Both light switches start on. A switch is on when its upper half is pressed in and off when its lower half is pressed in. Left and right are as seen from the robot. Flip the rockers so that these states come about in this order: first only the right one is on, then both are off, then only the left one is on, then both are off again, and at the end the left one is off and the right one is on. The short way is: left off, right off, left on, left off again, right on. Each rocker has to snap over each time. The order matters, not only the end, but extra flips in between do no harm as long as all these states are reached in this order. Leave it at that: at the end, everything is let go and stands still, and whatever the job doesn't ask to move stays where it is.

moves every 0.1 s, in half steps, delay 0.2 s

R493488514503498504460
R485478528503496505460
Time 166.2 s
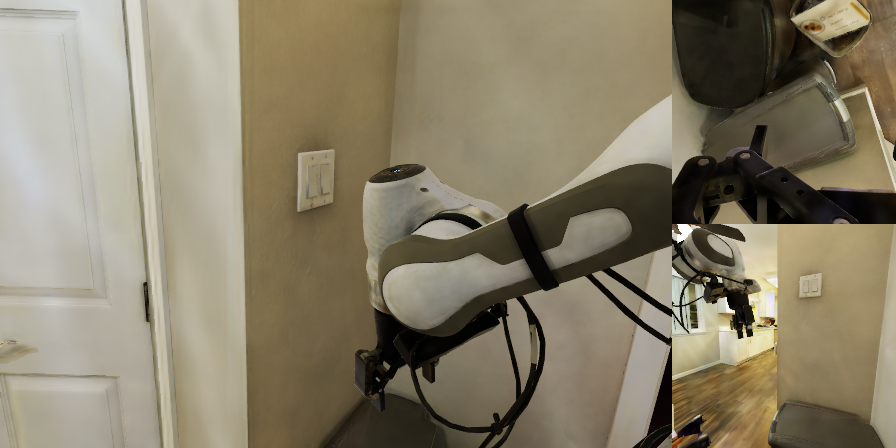C516 R528605387512598515414518452088e603501299

R465442567509490514460
R448412603514484519460
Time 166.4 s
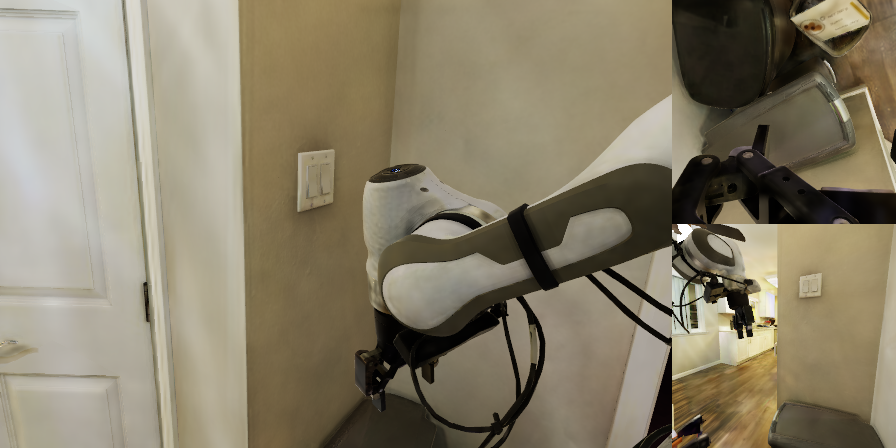C516 R527604388512598515414518452075e603501299

R442388633518480525460
R441378645519478525460
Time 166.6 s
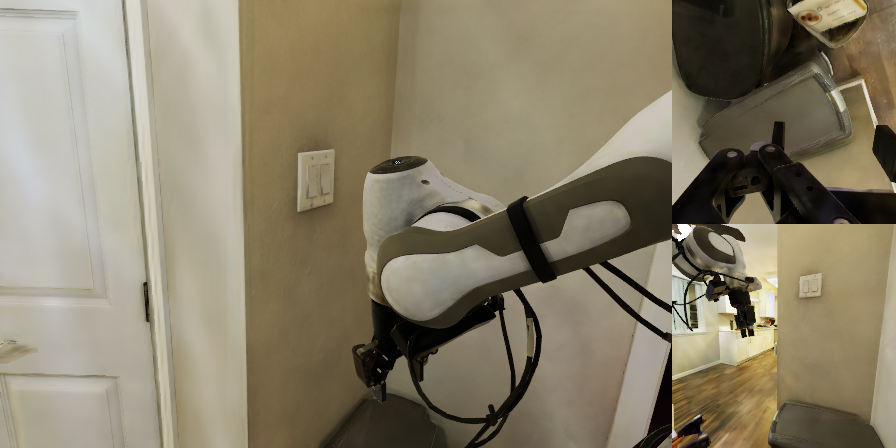C516 R523597394504598520415514450050e603501300

R444376649519478525460
R445376648519478523466
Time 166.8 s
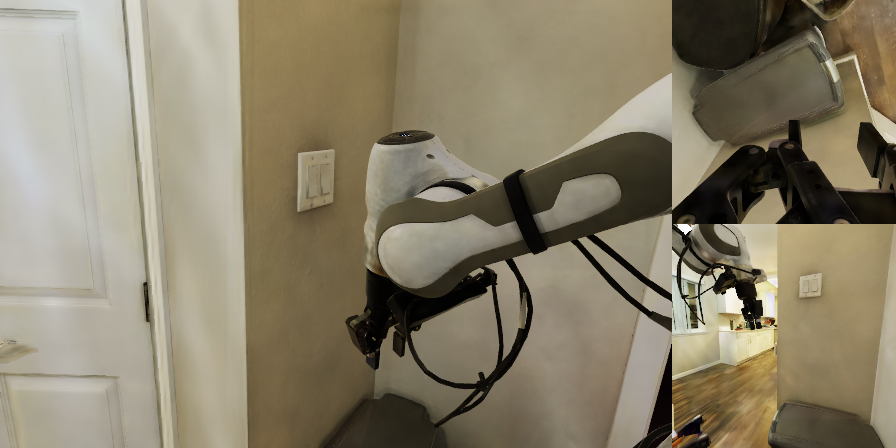C516 R519590402497597524416511447035e602500302

R447374648519478523475
R449372648519476523485
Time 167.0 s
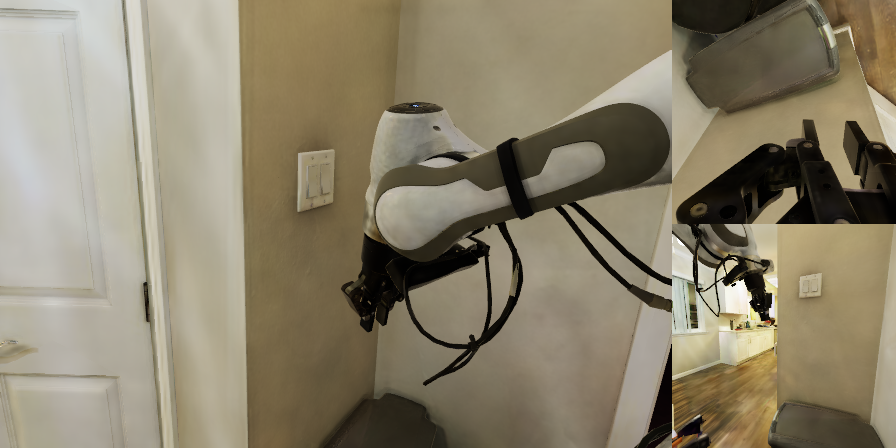C516 R515580412489595528418508443015e601499305

R451370645519476525495
R450368641518476527500
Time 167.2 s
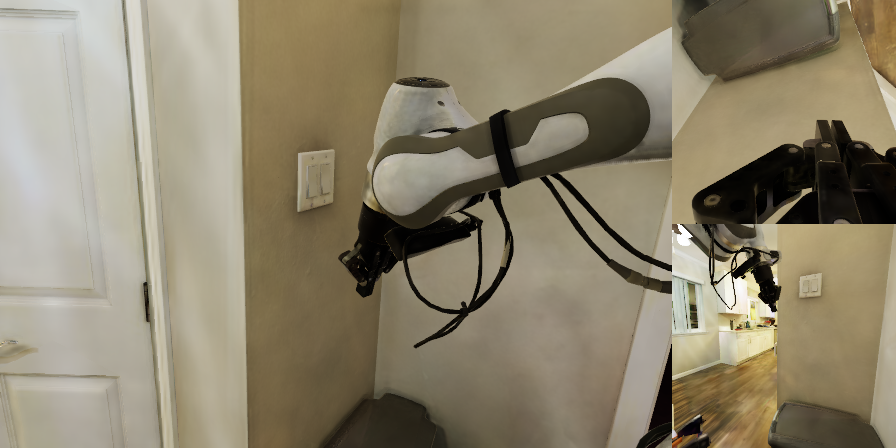C516 R511568424481592534421506439000e599498310

R452372633516476527500
R455374626516476525500
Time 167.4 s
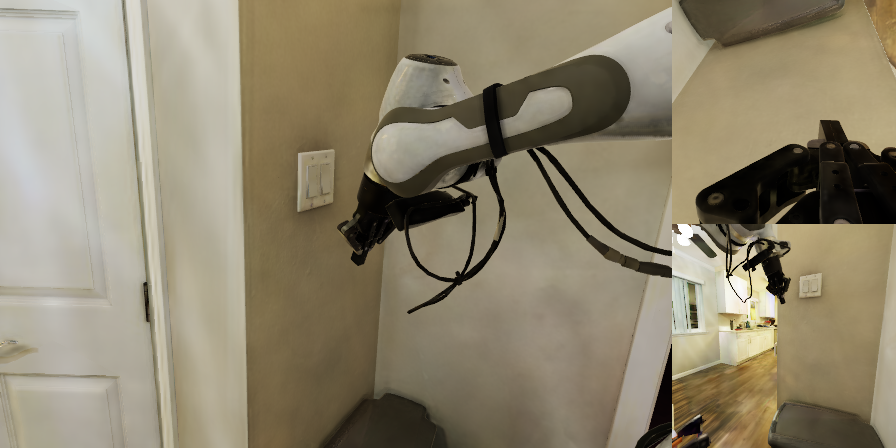C516 R509561432475590537423505436000e598497313

R458386613515480521500
R462396602514482519500
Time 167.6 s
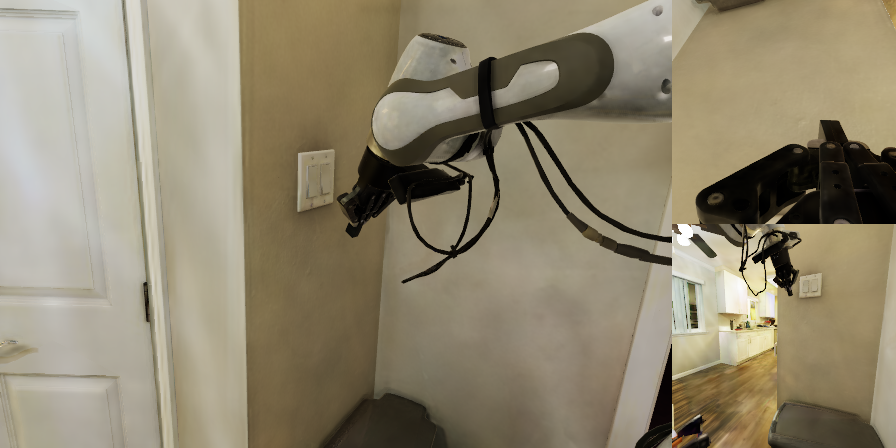C516 R507551441467586539426502432000e597496318

R467416585512484516500
R472430571511486514500
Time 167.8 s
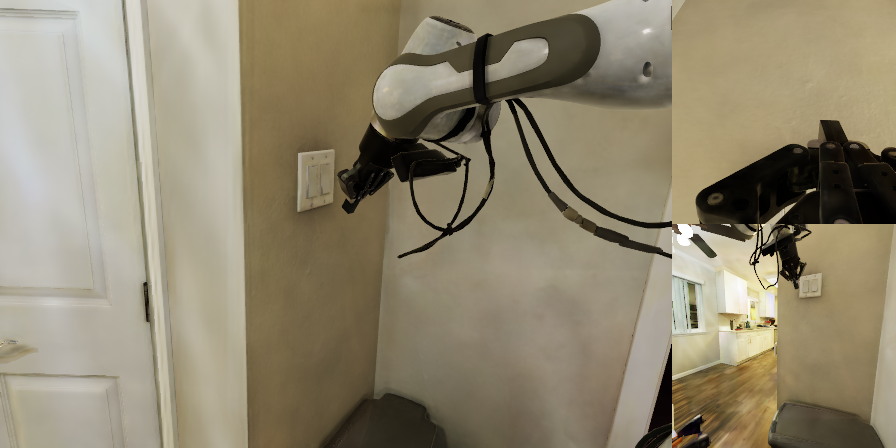C516 R505543448461583540429501430000e596496322

R479450554508488511500
R482464541506490507500
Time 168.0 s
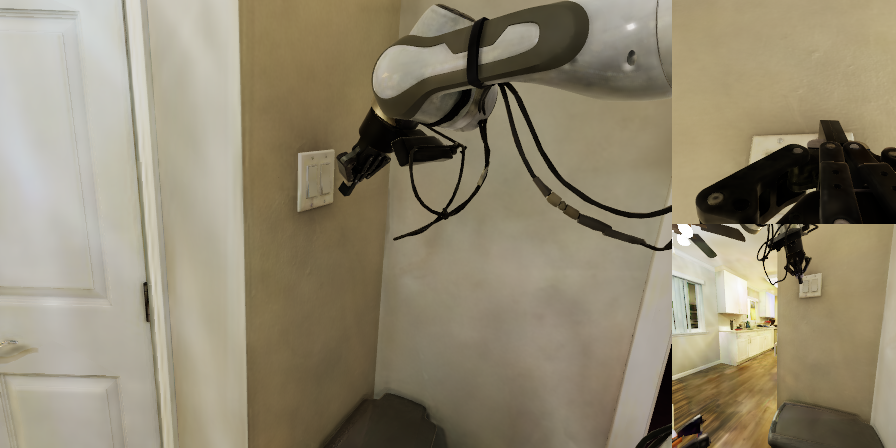C516 R504536454456580541431500427000e594496326

R485478526503492505500
R489488517503494504500
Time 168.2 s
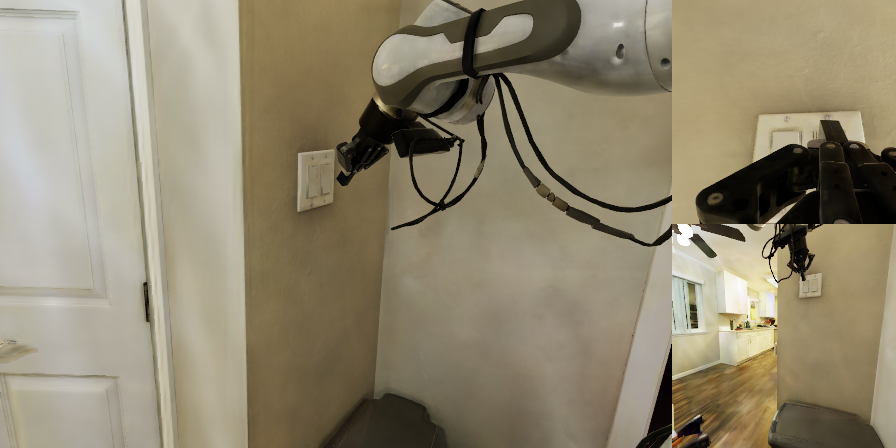C516 R503534456454579542432500426000e593496327

R492494510
R493496508
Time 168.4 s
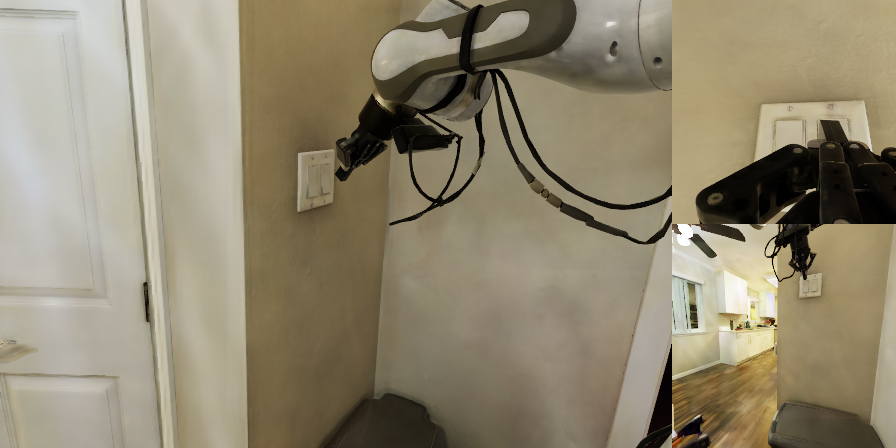C516 R502533457454578542433500426000e593496328

R493496506
R495496505
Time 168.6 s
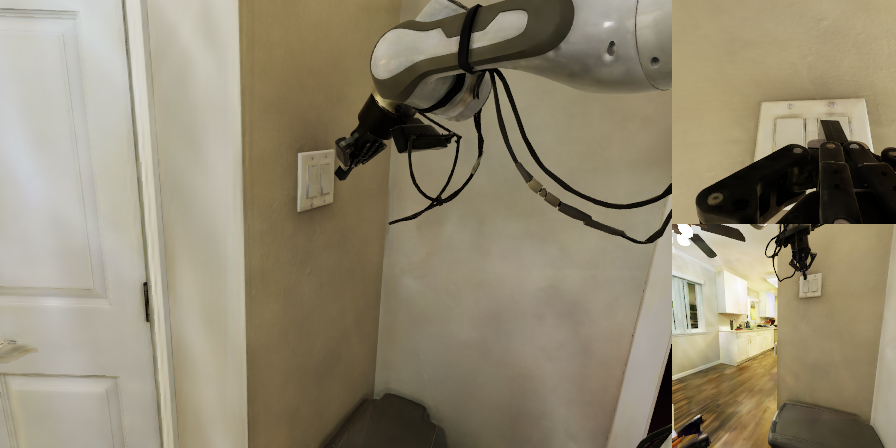C516 R502533457454578542433500426000e593496328

R495498505
R497498505
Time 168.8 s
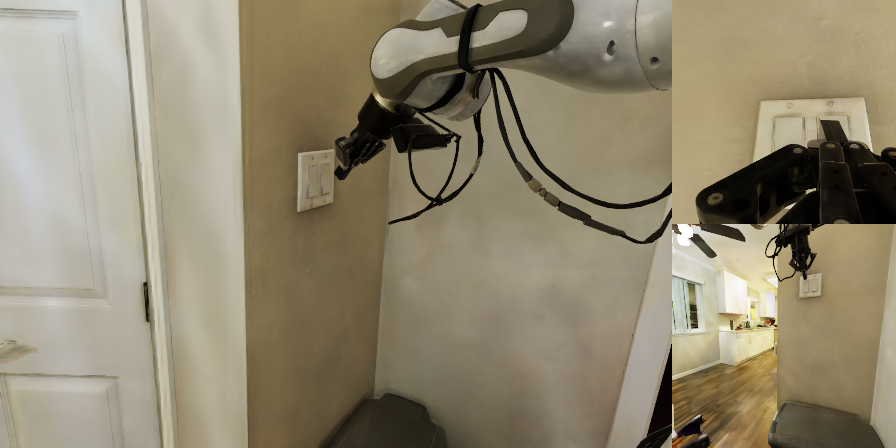C516 R502533457453578542434500425000e593496328

R499500504
hold
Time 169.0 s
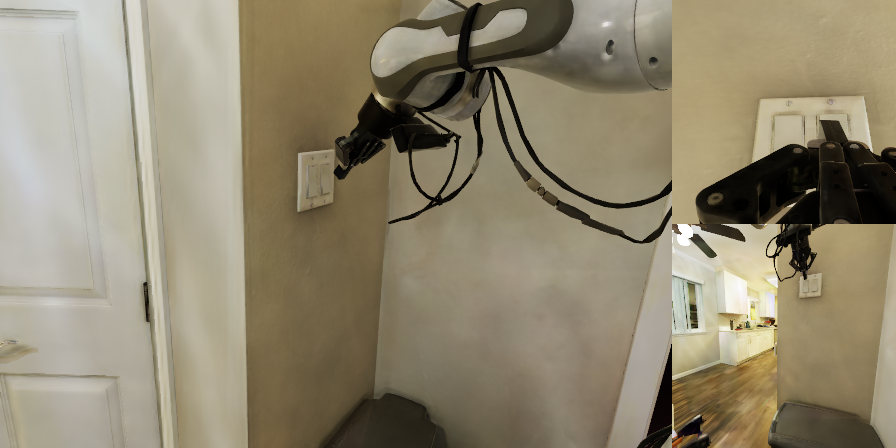C516 R502533458453578541434500425000e592496329

hold
hold
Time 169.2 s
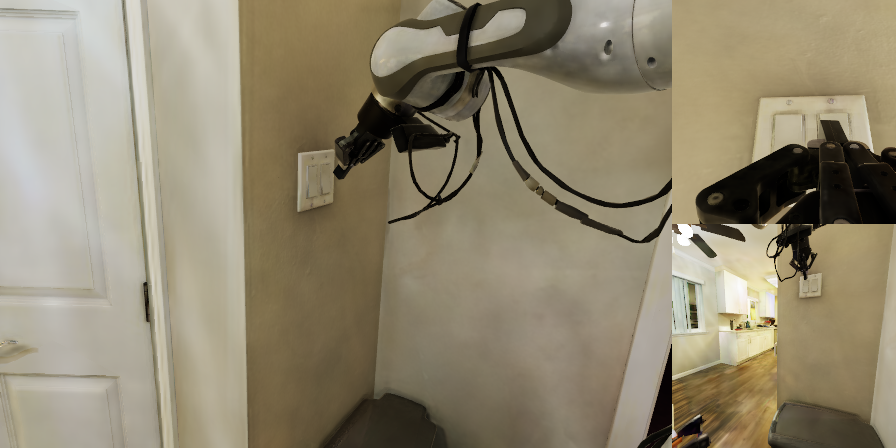C516 R502533458453578541434500425000e592496329

hold
R485526499
R471552500
R462568502
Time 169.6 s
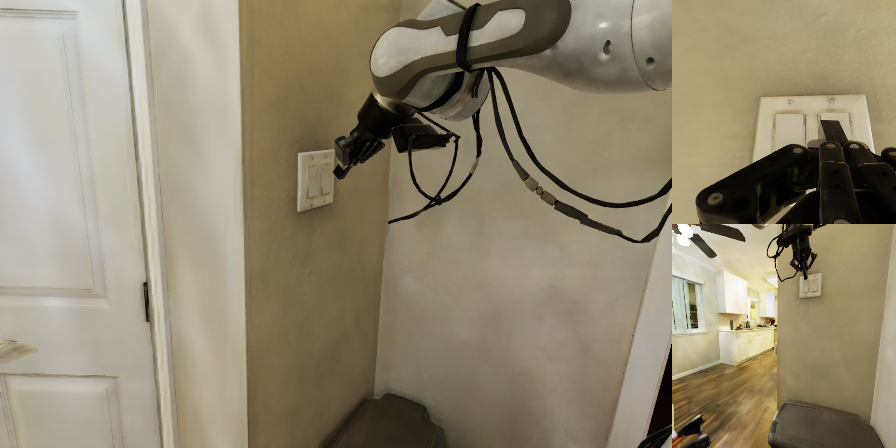C516 R501533458452577542434500425000e592496330

R458576503
R466556505
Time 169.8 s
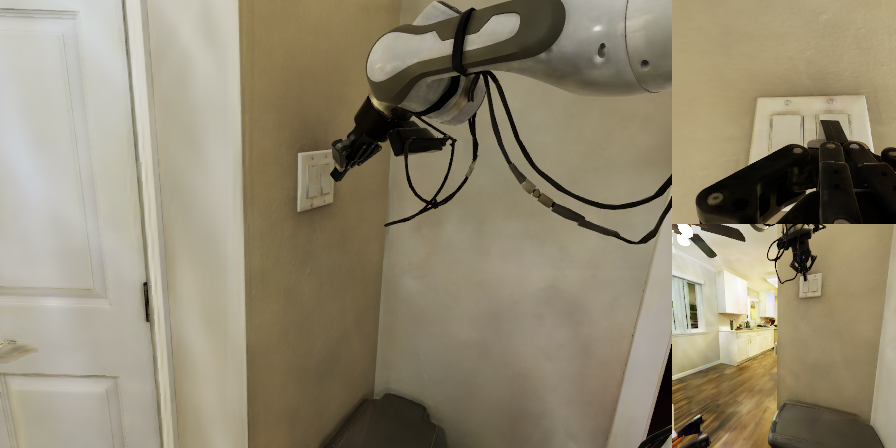C516 R498538459452577541435500424000e591496331

R473532506
R480514504
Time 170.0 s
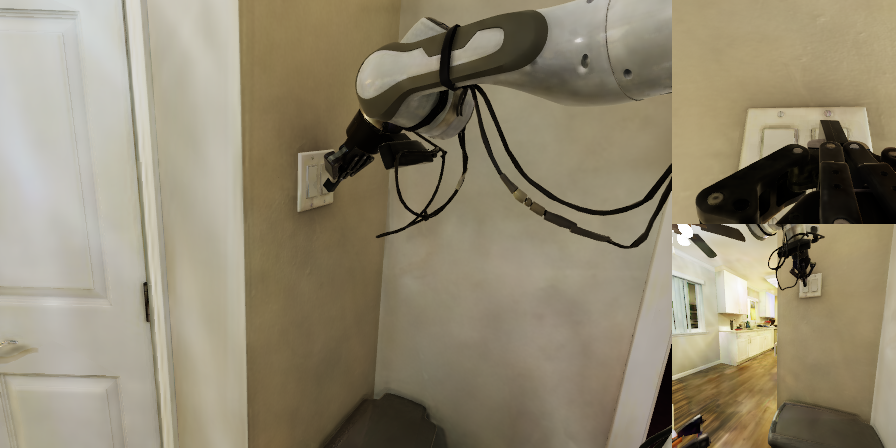C516 R495542460452578541435500424000e589496333

R482502504
R481496506
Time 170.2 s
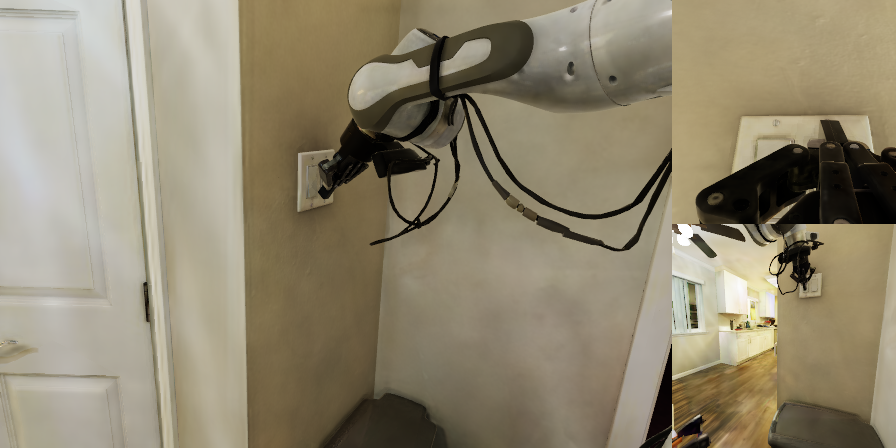C516 R494544461452578541435501424000e588496334

R479496507
R477498509
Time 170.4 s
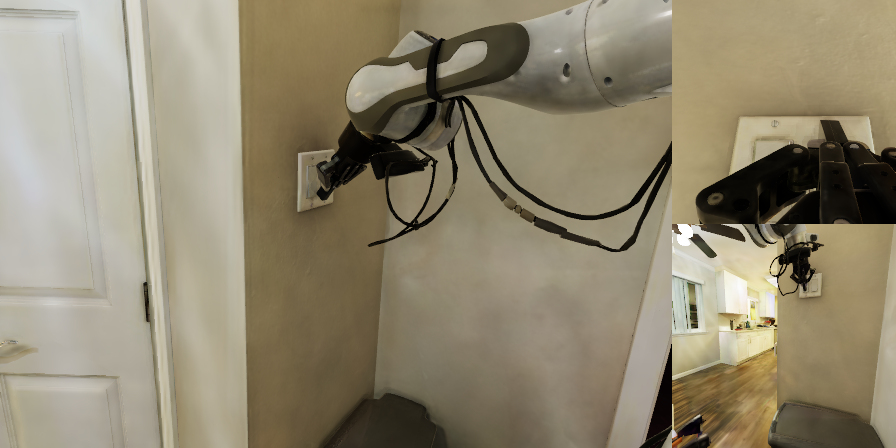C516 R493544461452578541435501424000e588496335

R476500511
R479500508
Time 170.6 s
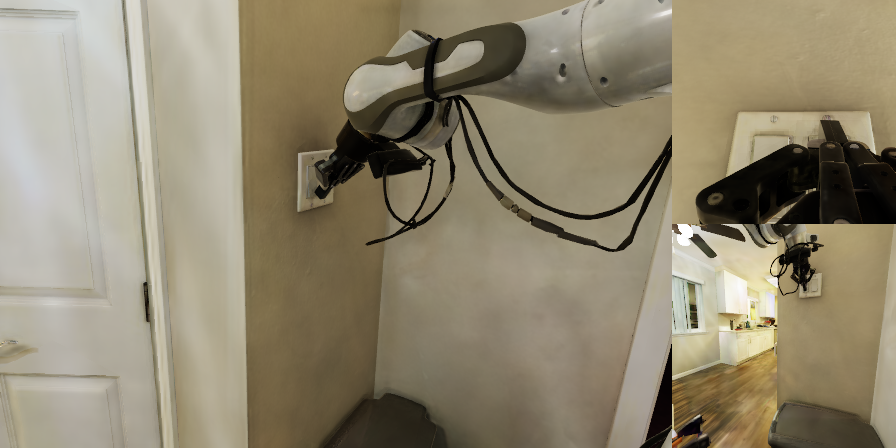C516 R492544462452577542435501424000e587496336

R485500505
R488500502
